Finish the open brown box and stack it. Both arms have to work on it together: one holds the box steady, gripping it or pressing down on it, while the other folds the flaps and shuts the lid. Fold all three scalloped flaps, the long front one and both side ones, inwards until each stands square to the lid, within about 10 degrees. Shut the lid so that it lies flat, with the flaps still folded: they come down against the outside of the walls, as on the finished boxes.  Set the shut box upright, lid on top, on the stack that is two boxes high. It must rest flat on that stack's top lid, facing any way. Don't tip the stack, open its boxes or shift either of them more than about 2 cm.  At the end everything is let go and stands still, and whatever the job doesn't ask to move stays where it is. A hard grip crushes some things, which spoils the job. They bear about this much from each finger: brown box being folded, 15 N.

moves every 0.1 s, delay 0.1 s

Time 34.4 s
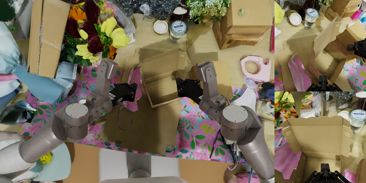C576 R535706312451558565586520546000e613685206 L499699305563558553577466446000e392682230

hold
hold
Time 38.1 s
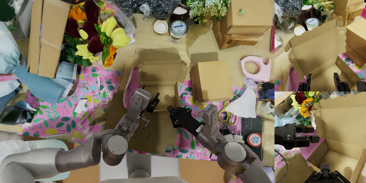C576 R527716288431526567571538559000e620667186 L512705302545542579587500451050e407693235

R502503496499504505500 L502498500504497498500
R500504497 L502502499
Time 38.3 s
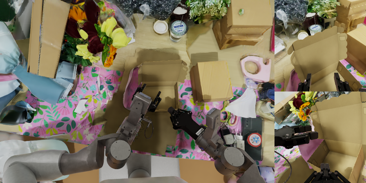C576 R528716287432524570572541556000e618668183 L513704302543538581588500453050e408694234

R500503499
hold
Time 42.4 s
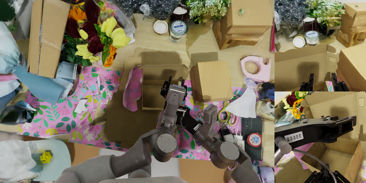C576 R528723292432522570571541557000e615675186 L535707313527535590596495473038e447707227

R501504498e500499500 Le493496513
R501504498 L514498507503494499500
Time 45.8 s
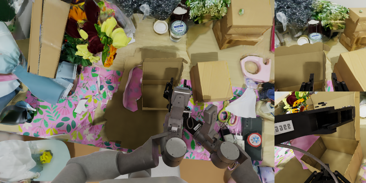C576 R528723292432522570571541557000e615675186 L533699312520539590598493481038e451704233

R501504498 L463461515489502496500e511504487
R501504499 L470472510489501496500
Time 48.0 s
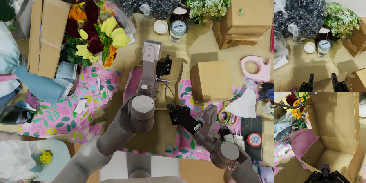C576 R528723292432522570571541557000e615675186 L519688330528550582596485476038e451702238

R501503499 L503510500
R501503499 L501507492
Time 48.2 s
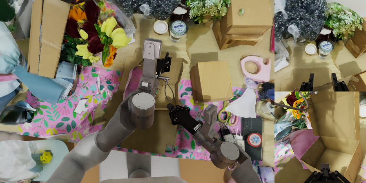C576 R528723292432522570571541557000e615675186 L520690330528550582596486475038e449702239

R501503499 L501507486e492502497
R501503499 L501508484e490502496
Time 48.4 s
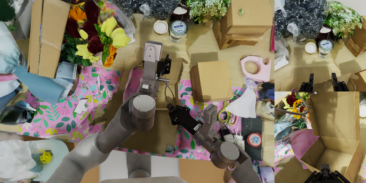C576 R528723292432522570571541557000e615675186 L520690328528550582596485476038e448702238

R501503499 L500511487
R501503499 L499512489
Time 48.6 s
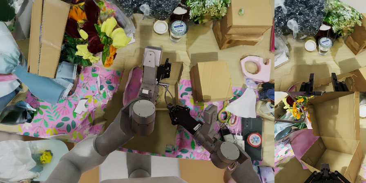C576 R528723292432522570571541557000e615675186 L520692325528550582596486475038e445703237

R501503499 L498511493
R501503499 L499508495
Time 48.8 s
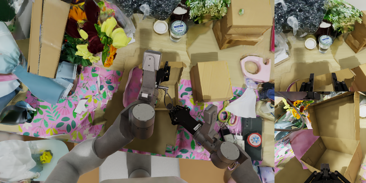C576 R528723292432522570571541557000e615675186 L519695324528550582596486475038e444704236

R501503499 L499502498
R501503499 L500499500
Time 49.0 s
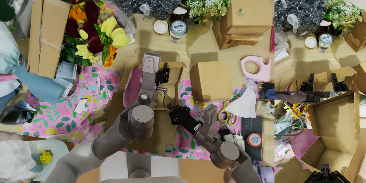C576 R528723292432522570571541557000e615675186 L519695323528550582596486475038e443704235

R501503499 L500497507498500499500
R501503499 L500496514497500499500
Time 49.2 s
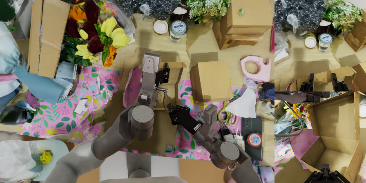C576 R528723292432522570571541557000e615675186 L519695324529551581596485475038e444703236

R501503499 L499501520492501498500
R501503499 L500508521488503497500
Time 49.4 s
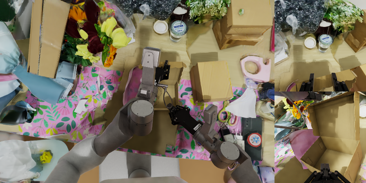C576 R528723292432522570571541557000e615675186 L520695327531555577595483474038e447702238

R501503499 L500510517490502497500
R501503499 L502511510493502498500e490490519
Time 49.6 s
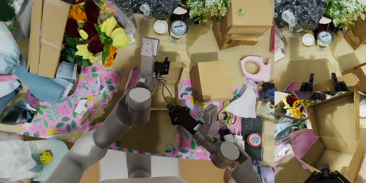C576 R528723292432522570571541557000e615675186 L519697331533560572594479474038e448701241

R501503499 L504504491496502498500e481494512
R501503499 L497496479500501500500
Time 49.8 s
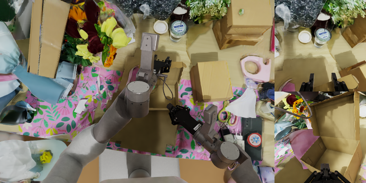C576 R528723292432522570571541557000e615675186 L520699330535563570594477474038e446700243

R501503499 L502496466501503498500
R501503499 L501502461501503498500
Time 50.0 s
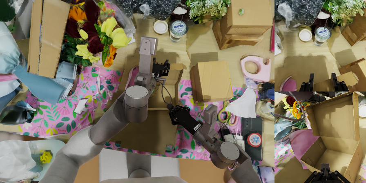C576 R528723292432522570571541557000e615675186 L520697323537561570593476472038e443701241

R501503499 L499508458500503498500e476508480
R501503499 L498511458500504497500e472507478
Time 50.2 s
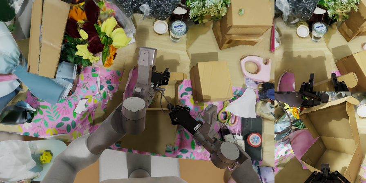C576 R528723292432522570571541557000e615675186 L520698315540560569592474470038e439703237

R501503499 L494515463500504497500
R501503499 L493519466500504497500
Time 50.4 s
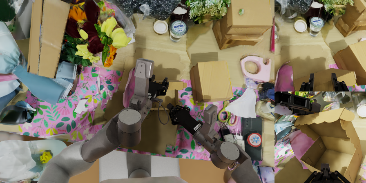C576 R528723292432522570571541557000e615675186 L519700308543559568590472467038e433704232

R501502499 L489518475500503498500
R501501498 L487516480499504498500
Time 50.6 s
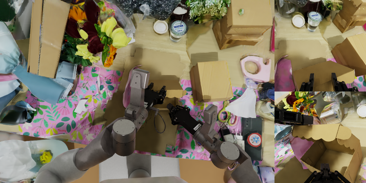C576 R528723292432523570571541557000e615675186 L517704302546558567589471465038e426704227

R503497497 L490513487500503498500e480499478
R504492496 L493512491e487500481
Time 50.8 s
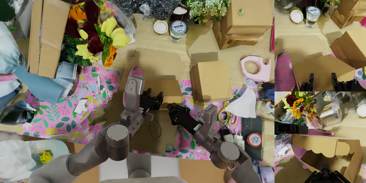C576 R528723292432523569571542556000e616674186 L514706300548557567588470463038e422704223

R512491489 L498515490
R517490482 L499516491
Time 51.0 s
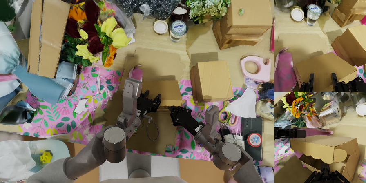C576 R531721290432524570572542556000e618670185 L514708298548557567588469463038e419704220

R515496484500499498500 L500520490
R510500489500499497500 L500523490
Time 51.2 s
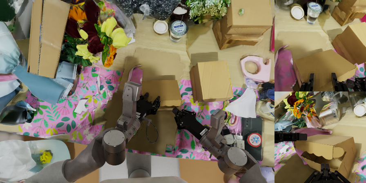C576 R534721286432525569572541556000e619666183 L514711297549556567587469463038e417703218

R506505494503497493500 L500525492
R504511496504495488500 L500524494
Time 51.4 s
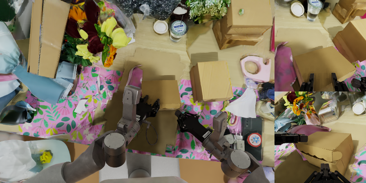C576 R535722285432528568573537558000e621663183 L514716295549556567587469463038e415703217

R504513500505495487540 L500518496
R503513500505495487540 L500513497
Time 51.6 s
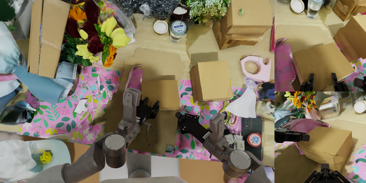C576 R536726284433533567574527561009e622662185 L513719295548557567588469463038e414703216

R502511502504496488540 L498503498501503501532
R501508503503496490540 L495495499503505502532
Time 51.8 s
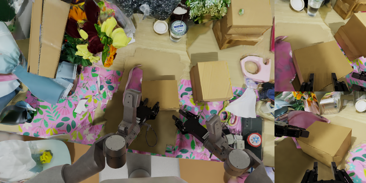C576 R537729284435538566575519564042e622662186 L513721294549557566587469461049e412702216

R500506505503496491528 L492492498507508504520
R501506507504496491514 L491494497511511506505
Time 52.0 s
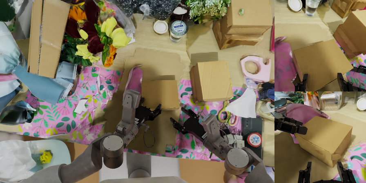C576 R538731285436542564574512566067e623662188 L512718294552555566585473455068e408699216

R501504508504497492500 L489502488512514508500
R501504508503497492500 L489506482513516509500
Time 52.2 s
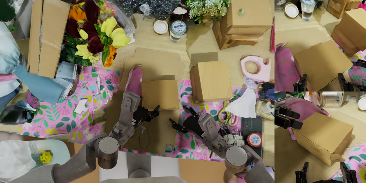C576 R538733286437545564573506568069e623663189 L510718292556551566581482445069e401695217

R499502506502498495500 L491510483510514508500
R499499505502498497500e499504501 L492511486508510506500
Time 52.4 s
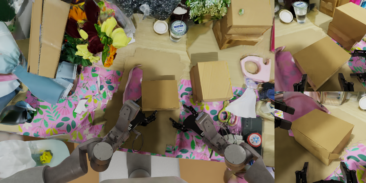C576 R539734287438547563572502569069e623663190 L508720289560549564576492435069e395690216

R499498503 L494515494505506504500
R499497503 L495522498502504503500
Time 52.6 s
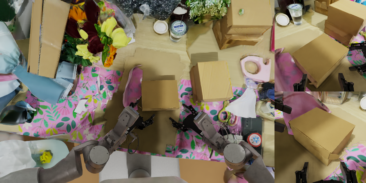C576 R539735287438548563572501570069e623664191 L507722287562547563573497431069e392687216

R499497502 L495525502502503502500
R498497501 L495528502501502502500
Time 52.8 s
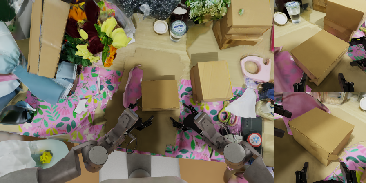C576 R539735288439548563572500570069e623664190 L506726288563546563571499430069e391686216

R498496501 L496524502
R498496501 L498518501501501501500
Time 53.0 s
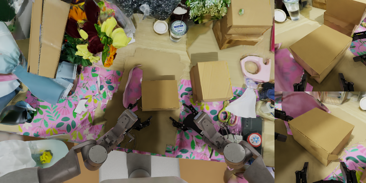C576 R539735288439548563572500570069e623664190 L505731288562547562571500429069e391686216

R499497501 L500509500
R499498500 L500505499
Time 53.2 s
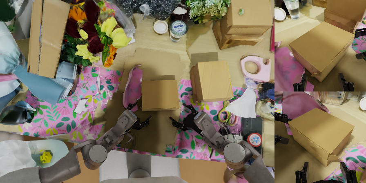C576 R539734288438547563572500570069e623664190 L505733288563546563570501429069e391686216

hold
hold
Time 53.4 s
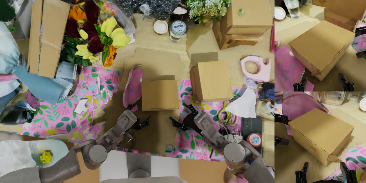C576 R539734288438547563571500570069e623664190 L505733288563546563570501429069e391686216

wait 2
R497501505 L503502502499499500500
R494502509500498500500 L505504505499498500500
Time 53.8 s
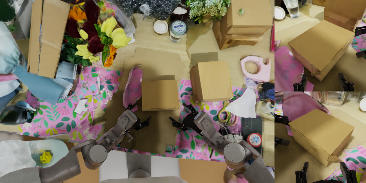C576 R538734288438547563571500570069e623665191 L506734288563547562570501429069e392687216

R492504512500497500500 L507505508
R492505513500498500500 L507506509500498500500
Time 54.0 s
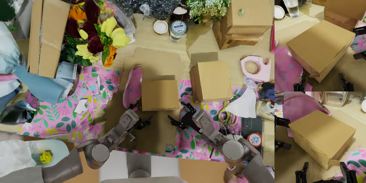C576 R536735290436547561570501572069e622668192 L507735289562547563571500430069e394689217

R493505511 L506506509
R494506508 L505505508
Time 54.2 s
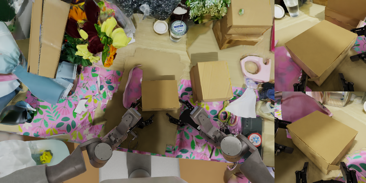C576 R535736293436547561569501572069e621670194 L509736291561547563572500430069e396690218

R496505505500500500490 L503503506501499500490
R497503503500500500490 L502502504501500500490
